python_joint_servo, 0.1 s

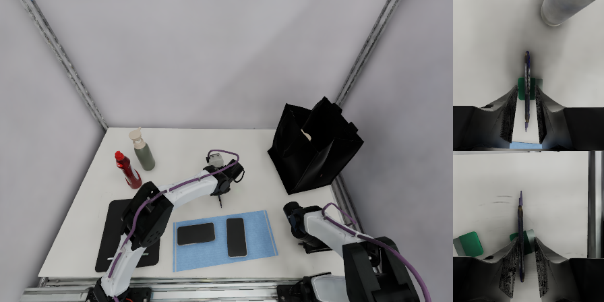R joints 10 81 32 -55 44 108, 155 -374 21, -6 -71 -70, -100 6 2, 24. L joints -45 131 101 -40 -30 -54, 392 -3 20, 56 15 -82, 25 -97 0, 23. Camera -49 -19 842, 62 -3 -79, -2 -100 2
right.servo_j([0.166, 1.408, 0.553, -0.959, 0.762, 1.888])
right.gripper.move(0.024)
left.servo_j([-0.789, 2.294, 1.759, -0.702, -0.529, -0.948])
left.gripper.move(0.023)

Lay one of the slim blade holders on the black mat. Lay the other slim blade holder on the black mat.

right.servo_j([0.164, 1.403, 0.553, -0.939, 0.744, 1.881])
right.gripper.move(0.021)
left.gripper.move(0.021)
